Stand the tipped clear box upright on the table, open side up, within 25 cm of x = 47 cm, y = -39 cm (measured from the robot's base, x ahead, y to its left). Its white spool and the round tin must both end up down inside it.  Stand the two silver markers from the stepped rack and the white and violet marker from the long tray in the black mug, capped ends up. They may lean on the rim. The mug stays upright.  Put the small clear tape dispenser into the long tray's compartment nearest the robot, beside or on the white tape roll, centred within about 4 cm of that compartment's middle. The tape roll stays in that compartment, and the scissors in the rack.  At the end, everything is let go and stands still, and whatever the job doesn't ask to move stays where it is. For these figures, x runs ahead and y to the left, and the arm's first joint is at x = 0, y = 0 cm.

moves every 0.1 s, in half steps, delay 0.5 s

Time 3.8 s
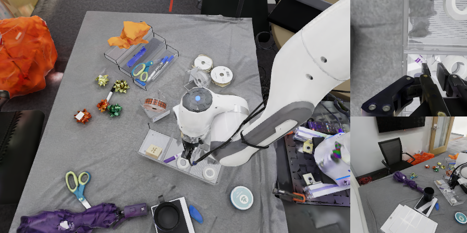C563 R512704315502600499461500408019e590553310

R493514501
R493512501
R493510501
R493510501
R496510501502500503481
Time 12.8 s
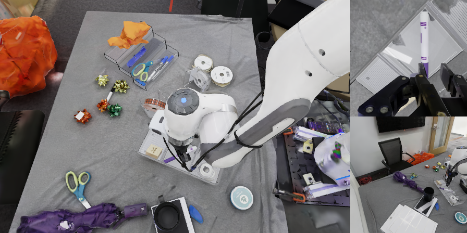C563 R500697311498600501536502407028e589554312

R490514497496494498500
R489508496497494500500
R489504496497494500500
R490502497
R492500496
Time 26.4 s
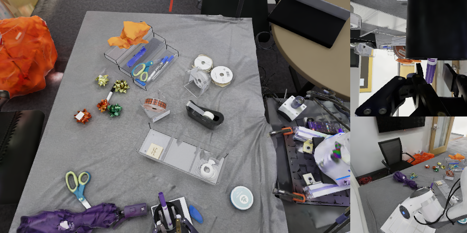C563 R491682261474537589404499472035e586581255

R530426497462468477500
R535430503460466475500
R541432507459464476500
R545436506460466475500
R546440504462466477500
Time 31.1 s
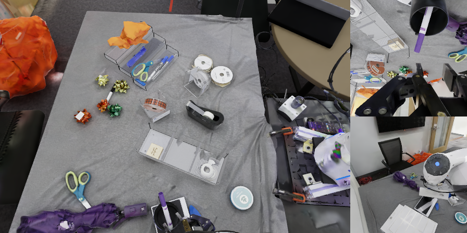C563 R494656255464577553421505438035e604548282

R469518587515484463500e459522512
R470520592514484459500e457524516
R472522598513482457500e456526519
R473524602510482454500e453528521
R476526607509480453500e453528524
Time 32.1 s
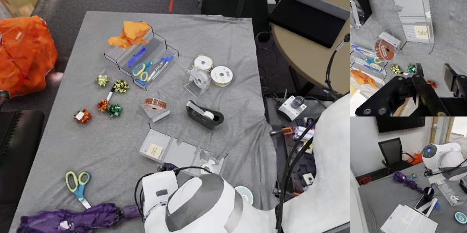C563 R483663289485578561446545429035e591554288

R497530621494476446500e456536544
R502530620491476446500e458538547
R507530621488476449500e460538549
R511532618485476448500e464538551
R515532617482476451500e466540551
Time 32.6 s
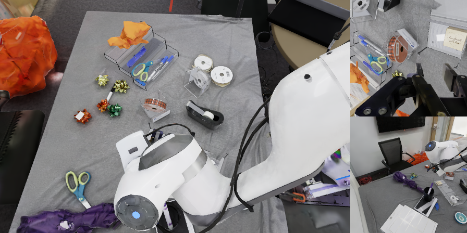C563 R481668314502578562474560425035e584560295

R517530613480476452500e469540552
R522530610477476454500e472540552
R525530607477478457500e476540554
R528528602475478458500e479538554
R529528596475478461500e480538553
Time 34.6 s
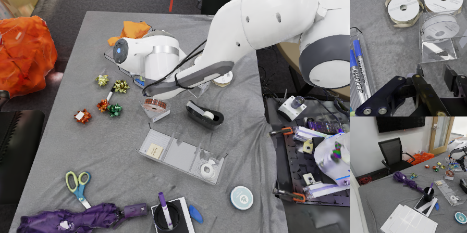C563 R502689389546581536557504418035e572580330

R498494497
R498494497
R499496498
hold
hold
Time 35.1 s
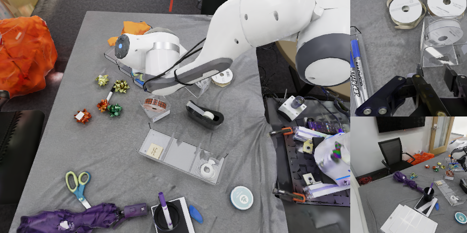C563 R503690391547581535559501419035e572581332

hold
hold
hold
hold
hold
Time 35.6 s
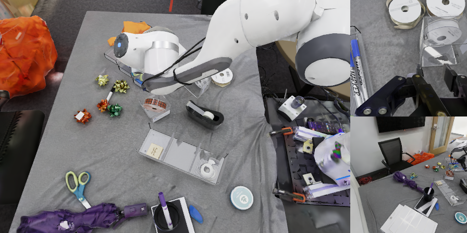C563 R503689391548581534559500419035e572582332

R506514508505500494500
R512530516509500488500
R519552528514500482500
R521566540518498478500
R515554539519498482500
R514548537519498488500
R513534536515498493500
R513522533515498496500
R514516532513498497500
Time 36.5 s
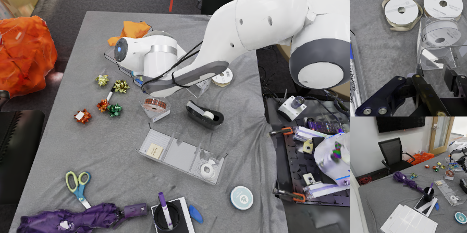C563 R506695392554577534558496418035e570586332

R510512530513498500500
R508512527511498501500
R507512525511498504500
R504510522511498504500
R506510521510496503500
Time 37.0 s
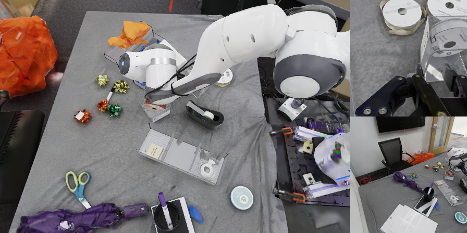C563 R510704396559572537558495418035e567594333

R509512518510496503500
R510514520508496504500
R511510517508498504500
R508506517508498504500
R507502515510498503500
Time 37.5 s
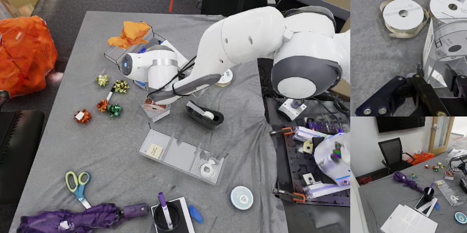C563 R512706398559571538557496418035e567596334

R504500512510498503500
R503500510510496503500
R503500510510496503500
R503498508507498502500
R504494505506498501465
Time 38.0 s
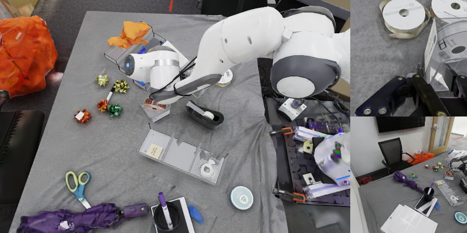C563 R513708399559572538557496418035e567596335

R503490500503498500465
R502490499501500502468
R502490496500500500478
R502492499500500500488
R502496499
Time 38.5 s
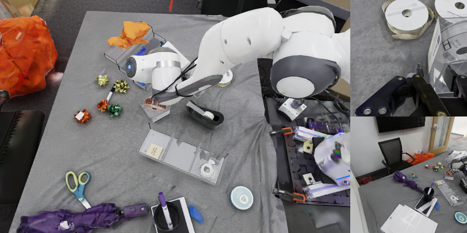C563 R513709401558571541558499419032e567596334

hold
hold
hold
R498486501494500505497
R498472501490500510497
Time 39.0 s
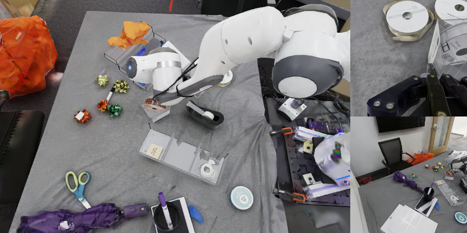C563 R513708401557571542559500419003e567595334

R499458498480500520497
R502448496471500528497
R505450491462500532497
R506456485457500536497
R507464482455500537497
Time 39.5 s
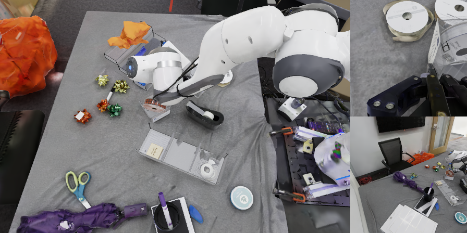C563 R513707401556572542559501419003e569592335

R504470479455498537497
R501476479458498537497
R498476478458496537497
R495480481459496539497
R494480482459496539497
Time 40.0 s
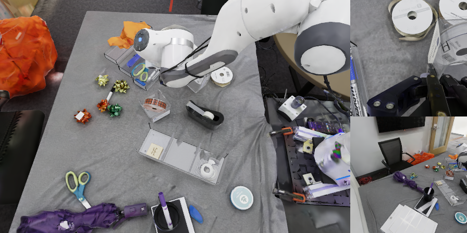C563 R512700403542586530558499419003e576580339

R493484485459496539497
R492488486461496541497
R489492489461496541497
R486496488462496542497
R484500489462496542497
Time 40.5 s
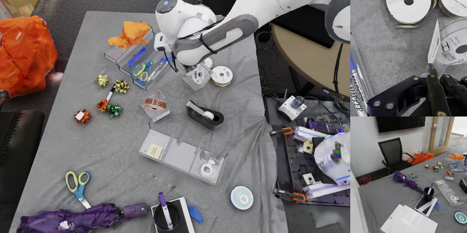C563 R512695401518598505559493419003e589570347

R481504492462496542497
R478510494461498545497
R473516498461498545497
R473514501471498535497
R470514503473498536497
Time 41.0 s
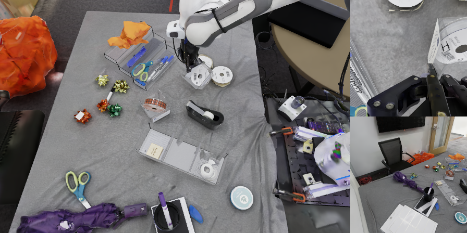C563 R512695400497599484561489421003e598568354

R464510503471498538497
R462504504473500536497
R465502510477500533497
R465496514482500526497
R465492514488500520497
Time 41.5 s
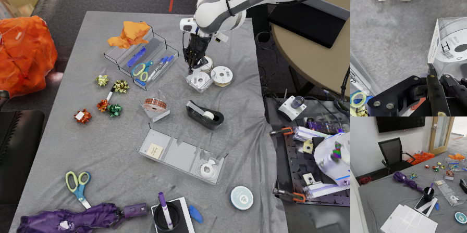C563 R514698398477590463564485424003e607571363

R465486514491498515497
R466484511493498513497
R469484512494498512497
R473486511494498512497
R477488513495500509497
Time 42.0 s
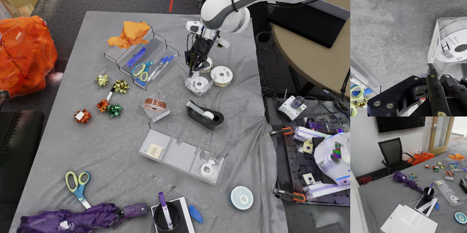C563 R513700397466582454565486426003e612576369

R485492514495500506497
R493496511
R496498505
hold
R499500496
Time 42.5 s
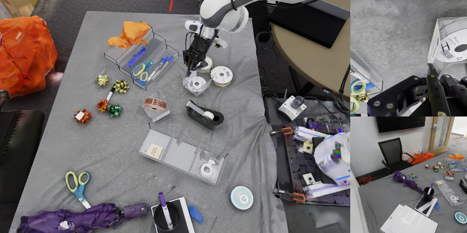C563 R510699397463580453566487426003e612577370

R501498494
R502500496
R503500498
R504500499
R504500499
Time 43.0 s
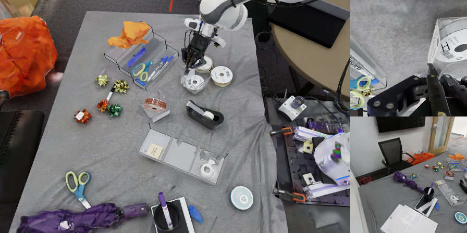C563 R508699399462578451567487427003e612579371

R504500499
R504500499
R504500499
R504500499
R504500499
R504500499
R504500499
R504500499
R504500499
R504500502
hold
R500510503
R497522502
R495532504
R491538505
R488534504
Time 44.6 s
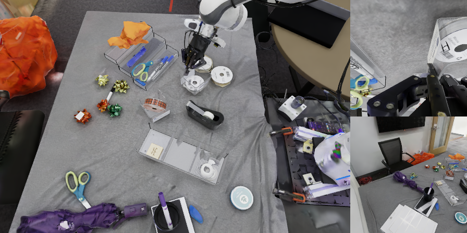C563 R509698398462579451567487427003e612579371

R485528507
R485522507
R485518509
R485516509501502504527
R485516509501502504527
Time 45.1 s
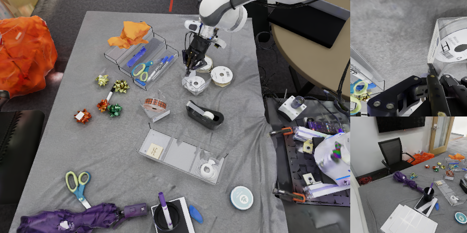C563 R510701398464579451567486427003e611579371

R486514508501500504525
R486510505500500503516
R490506503500498503506
R492502503
R502482506
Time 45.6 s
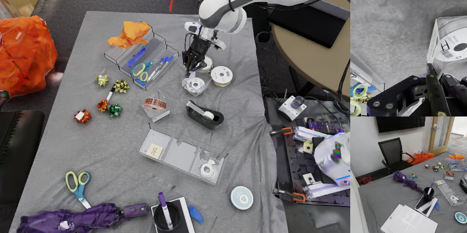C563 R509702398463580452566486426014e611581372

R512464509
R520440510
R530420510
R527416515504496495500
R519422518508492491500
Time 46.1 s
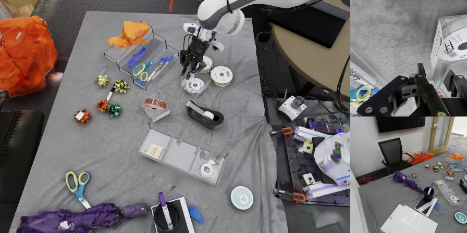C563 R508704399462579452566487426030e611582372

R499446531519486485500
R480470543527482479500
R464490555534480476500
R456500564538480473500
R467504549525486480500
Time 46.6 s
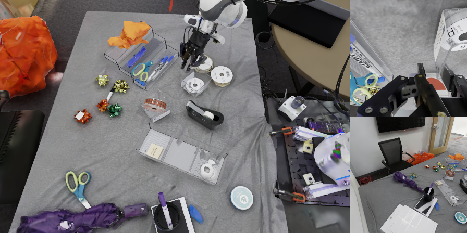C563 R508695404461580454567490427030e611580371

R468508553525486480500
R473512559524488482500
R477510558521490481500
R475510552519490482500
R477512546516492485500
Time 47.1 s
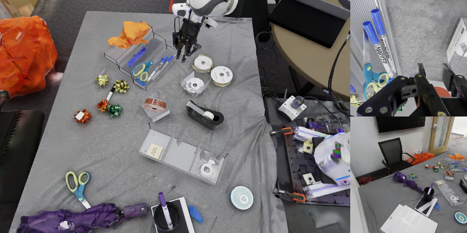C563 R501691413475592468575498434030e603581368

R481512540516494488500
R486510534513496490500
R494510525508498491500
R499510518504500492500
R502512516502502493500
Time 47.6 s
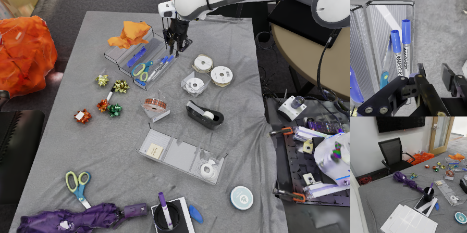C563 R496693421485597479581500441030e595587366

R503514513502502493500
R503514510504502495500
R503508508504502495500
R505502506
R505496506
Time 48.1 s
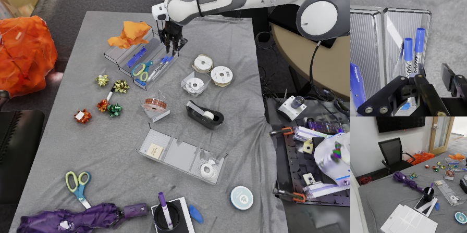C563 R492696425489598485583501444030e590594365

R505494506
R505492506
R505494506
R504494505
R504494502
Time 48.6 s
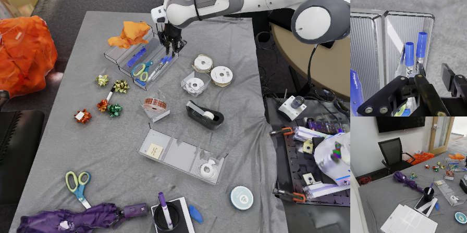C563 R492699426490599486584501445030e589597365

R503496498
R505496496
R505498496
R503498498
R503496498
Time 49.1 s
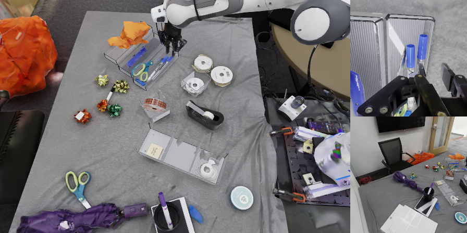C563 R492699427491599488583501444030e588597364

R502496499
hold
hold
hold
hold
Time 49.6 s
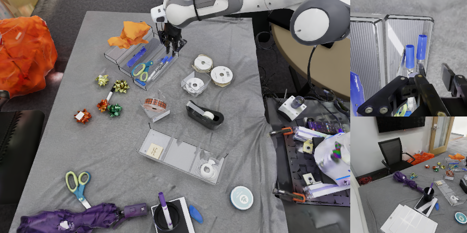C563 R493698427492599487583500444030e588597364

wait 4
R497514500498502501500
R496528501
R491540502498506501500
R490552503498506501500
R485554504
R483550508
R480544510
R480540513502504506500
R481532512502504506500
R485524509504502505500
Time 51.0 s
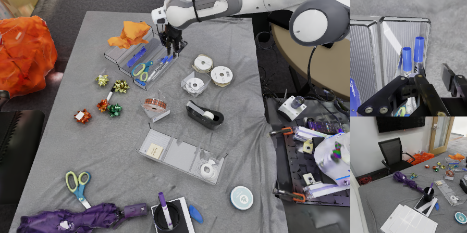C563 R494701426493599486582498443030e588598364

R486518508504502505500
R488514507
R489514506504502505475
R489516506502502503475
R491516505502502503478
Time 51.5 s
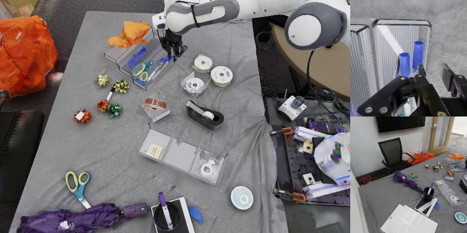C563 R494707426493599486581497442030e587601365

R490516503501502504488
R493520508
R499524511
R504530515
R508534519
